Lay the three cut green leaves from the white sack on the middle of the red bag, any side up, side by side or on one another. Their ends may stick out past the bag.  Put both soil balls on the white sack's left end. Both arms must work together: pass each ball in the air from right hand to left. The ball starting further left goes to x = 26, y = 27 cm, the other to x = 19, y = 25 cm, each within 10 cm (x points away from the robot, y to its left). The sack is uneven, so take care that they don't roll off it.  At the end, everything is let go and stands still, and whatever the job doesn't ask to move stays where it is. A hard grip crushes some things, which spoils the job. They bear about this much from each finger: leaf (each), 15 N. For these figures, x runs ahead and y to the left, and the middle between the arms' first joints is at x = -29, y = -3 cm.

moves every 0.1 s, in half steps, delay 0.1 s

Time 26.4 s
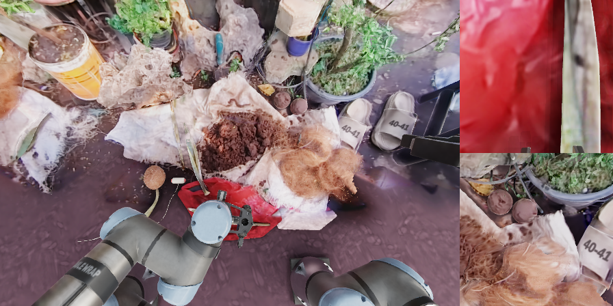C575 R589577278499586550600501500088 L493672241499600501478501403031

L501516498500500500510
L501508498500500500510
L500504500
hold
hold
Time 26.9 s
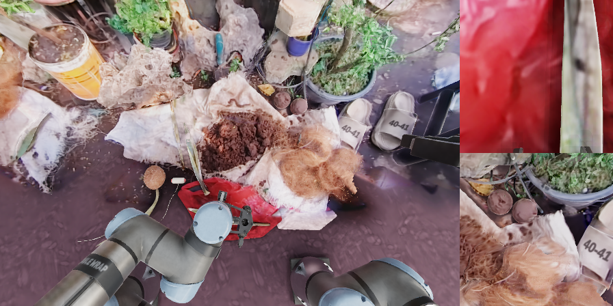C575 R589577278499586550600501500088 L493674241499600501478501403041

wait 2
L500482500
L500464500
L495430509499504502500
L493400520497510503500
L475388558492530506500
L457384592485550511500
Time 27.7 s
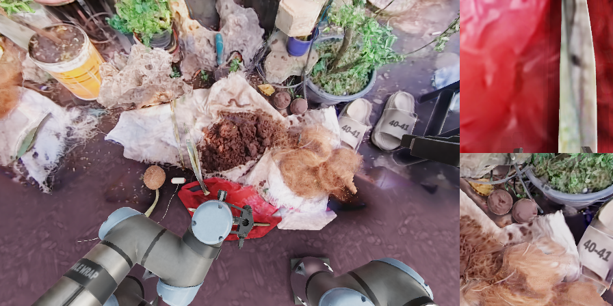C575 R589577278499586550600501500088 L492666242498600500475500403041

L439396632482570516511
L426410660476584519511
L422438677475592521511
L420460686474596522511
L425488690474596522500
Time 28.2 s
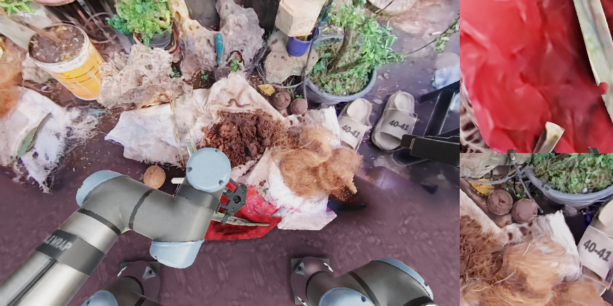C575 R589577278499586550600501500088 L484653261488599493444488418051

L427508690474594522500
L435520678475586521500
L440526666476580519500
L451524634480564515500
L461520606485550511500
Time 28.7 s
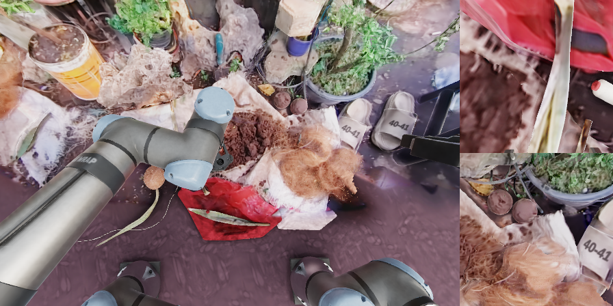C575 R589577278499586550600501500088 L473655290472595489414470458052

L475512570491532508500
L485506542493520505500
L494502523497510503500
L497500513
L498500506
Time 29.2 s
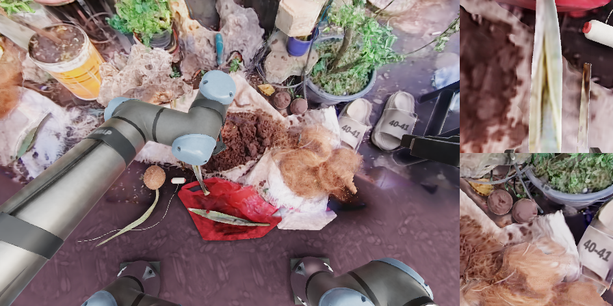C575 R589577278499586550600501500088 L470656299467594490411466471052

hold
hold
hold
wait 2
L494510501503500490490
L489520501507500480490
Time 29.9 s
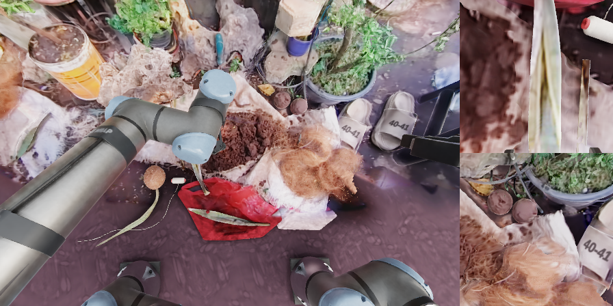C575 R589577278499586550600501500088 L470656299467594490411466471052

L479538500512500461490
L472550500518502447490
L472550500518502447500
L474546499517502452500
L482532500513500466500
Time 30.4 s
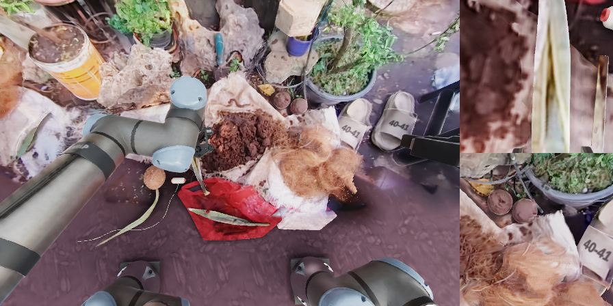C575 R589577278499586550600501500088 L466663300489599497405488470042

L490520499508500478500
L496510499505500488500
L498504499502500494500
hold
hold
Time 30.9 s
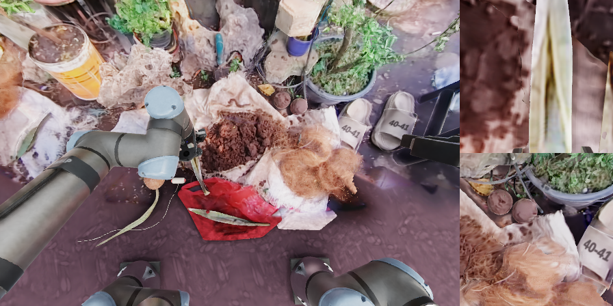C575 R589577278499586550600501500088 L465665300498600500405498470042

hold
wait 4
L500514500
L498526499497500503500
L498534499
L498540499
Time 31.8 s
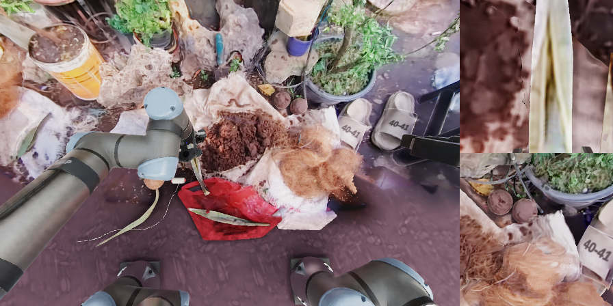C575 R589577278499586550600501500088 L465667300498600500405498470042

L498532499
L500522500
L500514500
L500508500
L500506500
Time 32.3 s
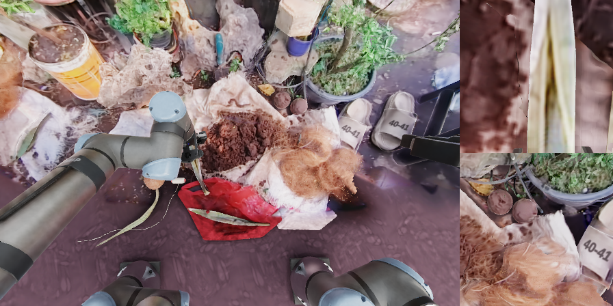C575 R589577278499586550600501500088 L465670300497600499405497470042

hold
hold
hold
L500504500
L500506500
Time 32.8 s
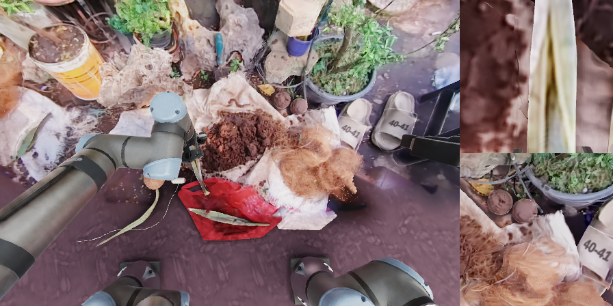C575 R589577278499586550600501500088 L465671300497600499405497470042

L500506500
L500506500
L500506500
L500506500
L500506500
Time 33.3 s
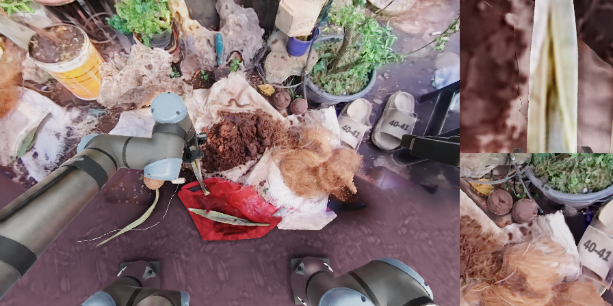C575 R589577278499586550600501500088 L465672300497600499405497470042

L500506500
L500508500
L500506500
hold
hold
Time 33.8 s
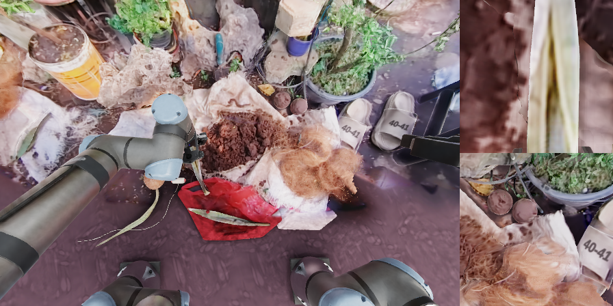C575 R589577278499586550600501500088 L465673300497600499405497470042

hold
hold
hold
L500498500502500501490
L500498500502500501490
L500498500502500501490
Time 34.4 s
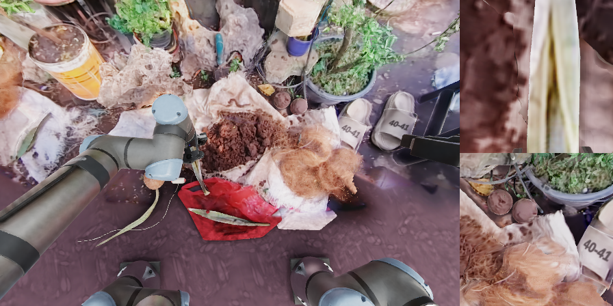C575 R589577278499586550600501500088 L465673300497600499405497470042

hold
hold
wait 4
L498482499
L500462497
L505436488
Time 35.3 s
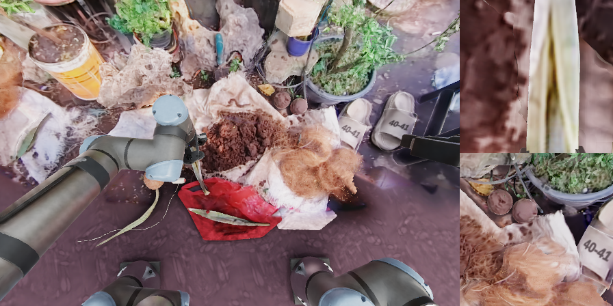C575 R589577278499586550600501500088 L465672299496600500405496470032

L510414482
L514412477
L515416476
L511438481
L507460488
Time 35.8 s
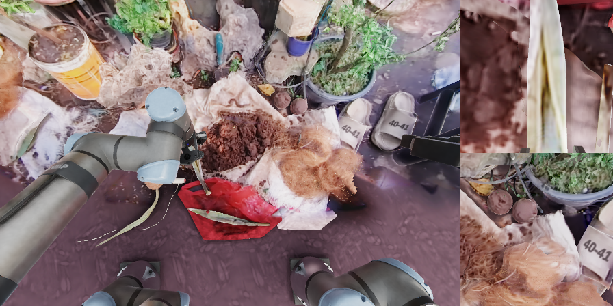C575 R589577278499586550600501500088 L466660296496600500405496470032

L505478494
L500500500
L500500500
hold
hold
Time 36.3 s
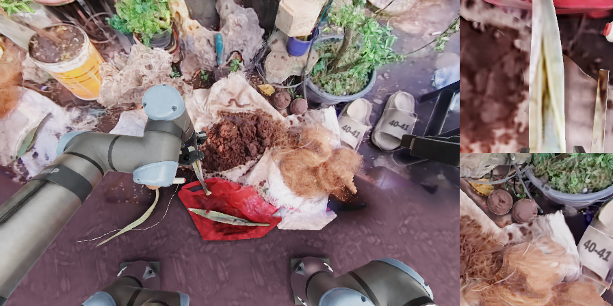C575 R589577278499586550600501500088 L466658296496600500405496470032

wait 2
L498520506500498500509
L494540513499496502509
L492560519499496502509
L491574524499494502509
L492570519
L494564513
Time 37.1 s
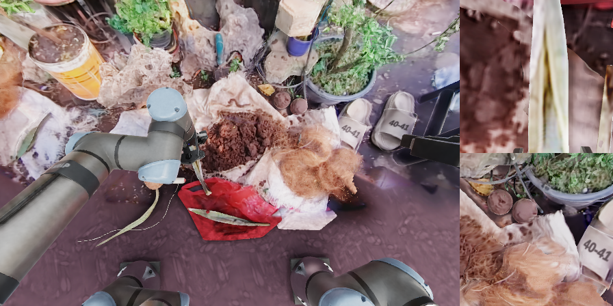C575 R589577278499586550600501500088 L466665298496600500405496468041

L494554508
L496548505
L496534502
L497522500
L498512499
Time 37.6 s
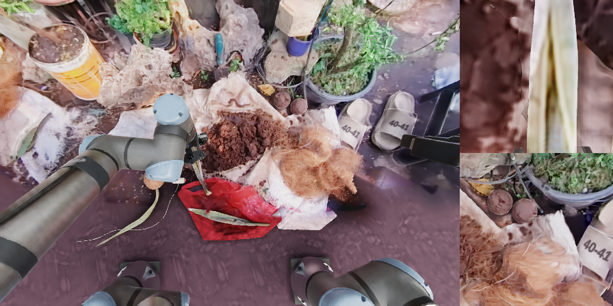C575 R589577278499586550600501500088 L465672299496600500406496467041

L500506500
hold
hold
hold
hold
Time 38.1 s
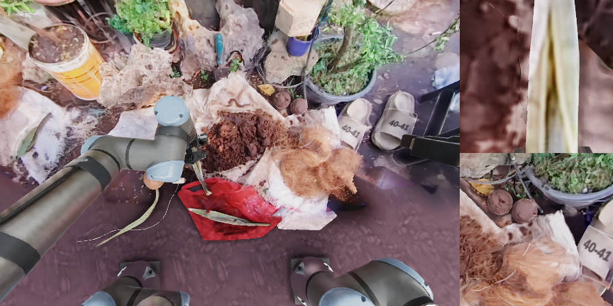C575 R589577278499586550600501500088 L465673299495600499406496467041

hold
hold
L500500500500500500491
L500500500500500500491
L500500500500500500491
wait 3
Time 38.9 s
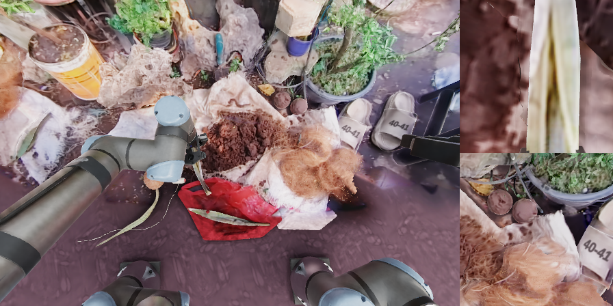C575 R589577278499586550600501500088 L465673299495600499406495467032

hold
L501490498
L501482498
L501474498
L501470498
L501476498
L501482498
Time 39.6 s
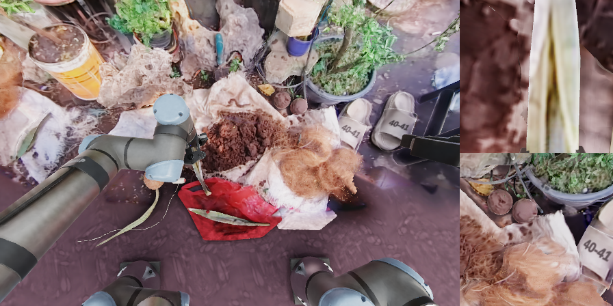C575 R589577278499586550600501500088 L465670299495600499406495467032

L501488498
L500494500
L500496500
hold
hold
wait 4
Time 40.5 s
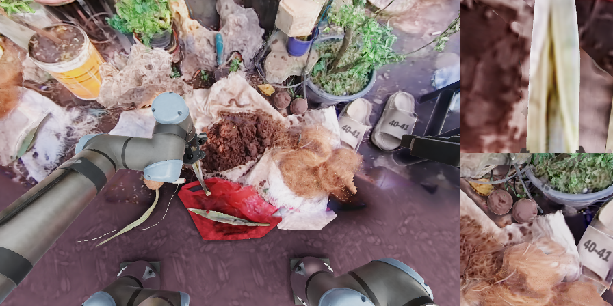C575 R589577278499586550600501500088 L465669298495600499406495467032

L501484496
L504468493
L511446478500494500500
L518428463500488500500
L534430432501470498500
L545438405501454498500
L562458372503432497500
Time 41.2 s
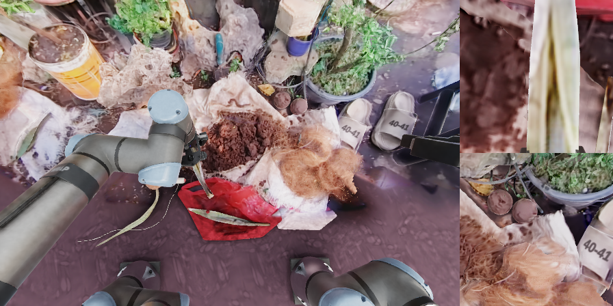C575 R589577278499586550600501500088 L468660293496600500408496460032

L573476347503416497500
L581488331503402497500
L585496321503396497500
L586500316503392497500
L586502316504392495500
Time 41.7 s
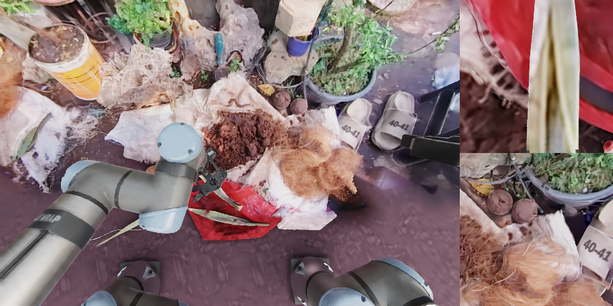C575 R589577278499586550600501500088 L478657272497600500432498426032

L577518333503406497500
L570534348503420497500
L556558380501444498500
L544580404501464498500
L531582432500480500500
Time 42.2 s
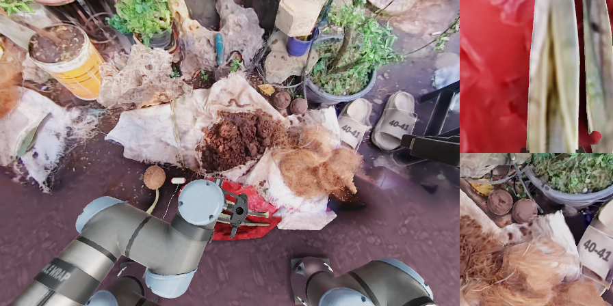C575 R589577278499586550600501500088 L490661247499600501474500403032

L521580450500490500500
L514570468
L507558480
L503542487
L501528493
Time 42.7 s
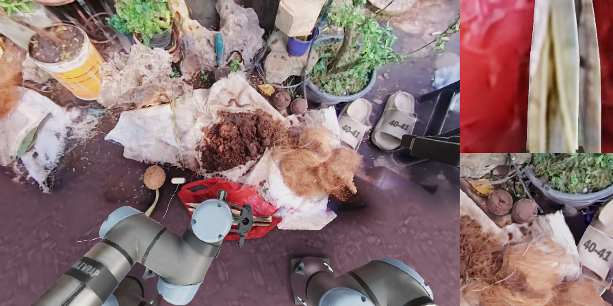C575 R589577278499586550600501500088 L493671242499600501478501402032

L501516496
L500510497
L500506497
L500504497
L500504497
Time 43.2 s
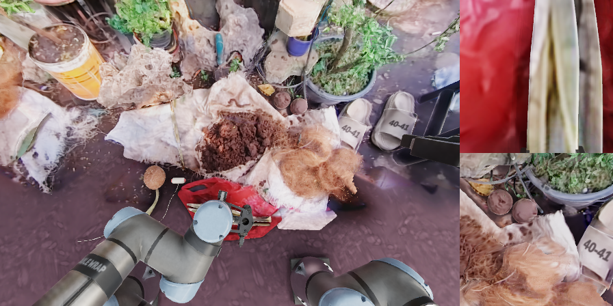C575 R589577278499586550600501500088 L493673241499600501478501402032

hold
hold
hold
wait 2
L500498500500500500509
L500498500500500500509
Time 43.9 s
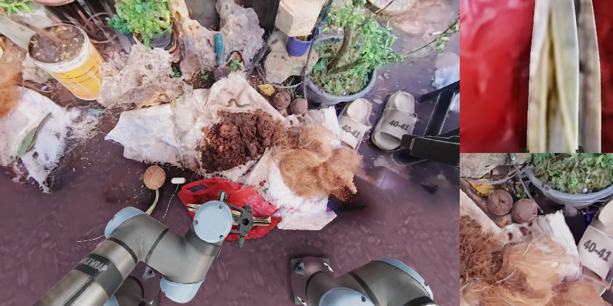C575 R589577278499586550600501500088 L493673241499600501478500402032

L500498500500500500509
L500498500500500500509
L499480502
L500462503
L490432515501506498500
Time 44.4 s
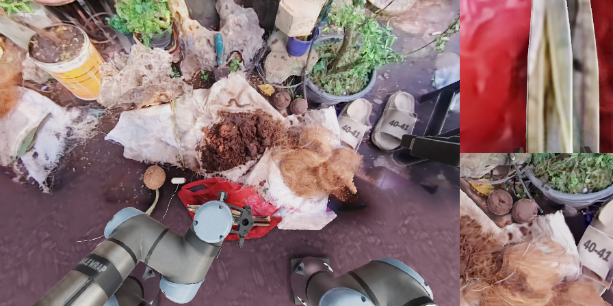C575 R589577278499586550600501500088 L493672241499600500478500402041

L480408527501512498500
L449402561503530500500
L420404592506544499500
L395416623506560499487
L378426646507570501487
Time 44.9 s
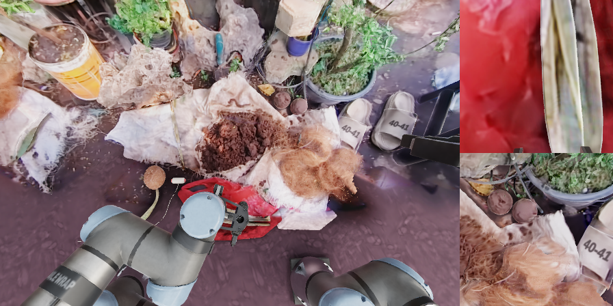C575 R589577278499586550600501500088 L487659249499600502466501406041

L371446663507576501487
L371462673508580499490
L377488684508580499500
L382506691508582499500
L388524696508580499500
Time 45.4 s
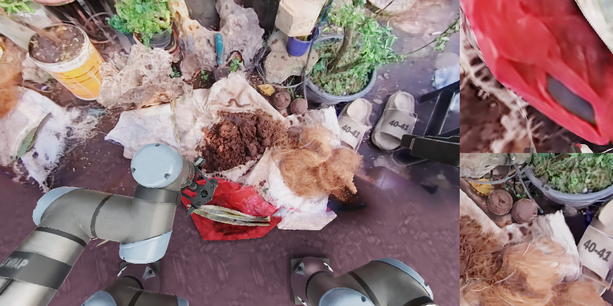C575 R589577278499586550600501500088 L468653274501600506431505427027

L394536698508580499500
L398546699508580499500
L401550696507578501500
L415558677507566501500
L426564657506552499500
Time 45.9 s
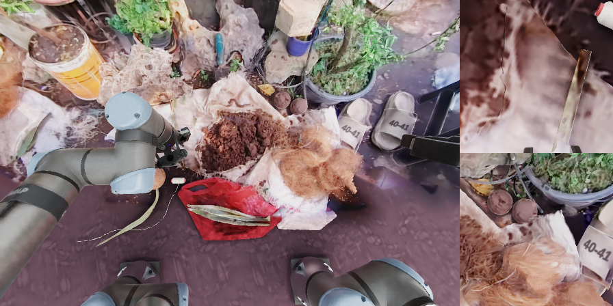C575 R589577278499586550600501500088 L453659303504600509408507461027

L445562621503534500500
L461558590503520500500
L477542559500512500500
L486528535
L492516519
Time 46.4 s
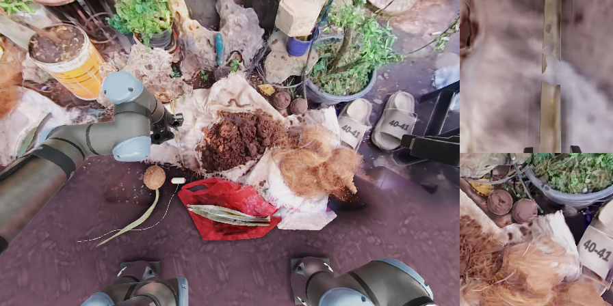C575 R589577278499586550600501500088 L447666318505599509404508475027

L497508510
L498504506
hold
hold
hold
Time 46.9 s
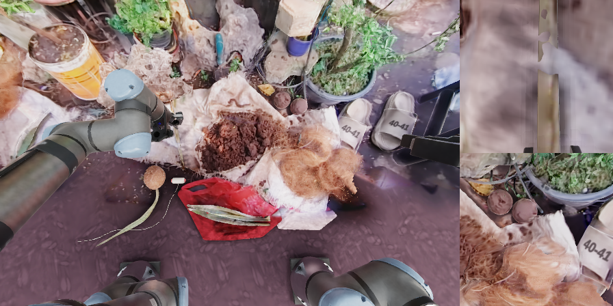C575 R589577278499586550600501500088 L446668320505599509403507476027

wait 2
L501510498505500494500
L503522500509500486500
L503530500509500486500
L504536501507500488500
L503536503504500493500
L503536503
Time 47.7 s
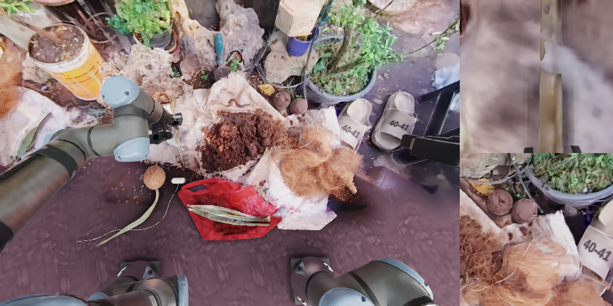C575 R589577278499586550600501500088 L446671320511599513404514476027

L503528500
L503520500
L501512498
L501508498
L501504498
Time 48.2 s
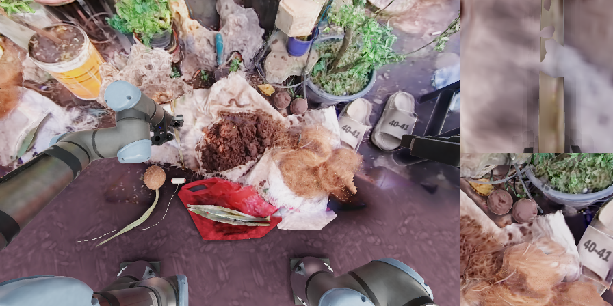C575 R589577278499586550600501500088 L446674321512598513404515477027

L501504498
L500504497
L500502497
hold
L500500497
L501500496500500500490
L501500496498500499490
L501500496498500499490
hold
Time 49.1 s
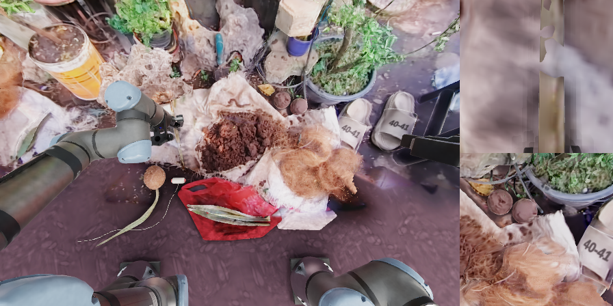C575 R589577278499586550600501500088 L446674321512598513404515476024

hold
hold
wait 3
L502490488
L505480478
L508468465
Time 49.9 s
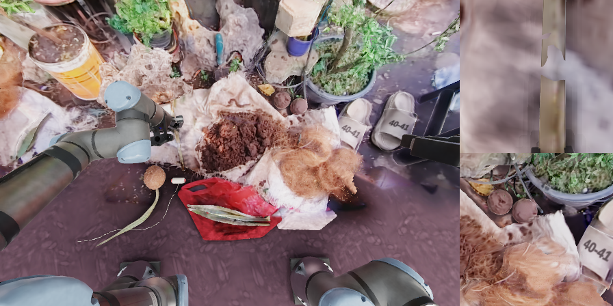C575 R589577278499586550600501500088 L447674320512598512404515476018

L512458458
L519448446
L524440437
L531434429
L533430426
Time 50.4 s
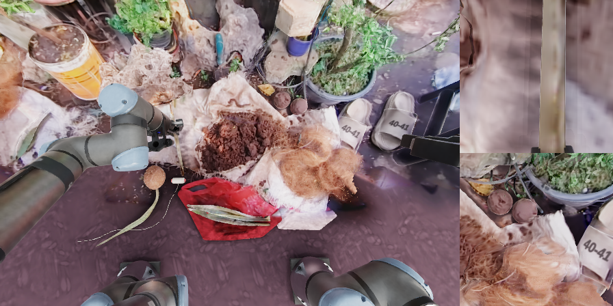C575 R589577278499586550600501500088 L449668313512598512404515476018

L531440435
L526448444
L518466463
L511478475
L506488487
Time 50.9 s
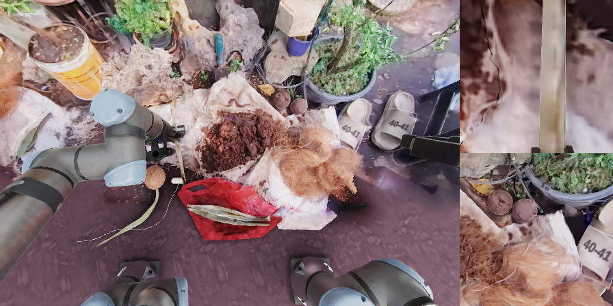C575 R589577278499586550600501500088 L453659304513598512404515476018

L502494494
L500496497
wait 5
L506494487500494500500
L513488472499486502500
L528478442497470503500
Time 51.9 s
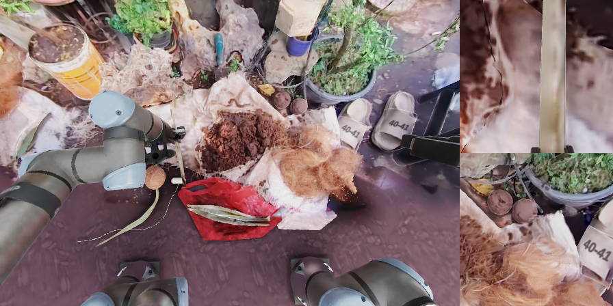C575 R589577278499586550600501500088 L453658302512598513404515476018

L541470417496454502500
L564474386493436502500
L581478362493422502500
L600488346492412504500
L613498337492406504500
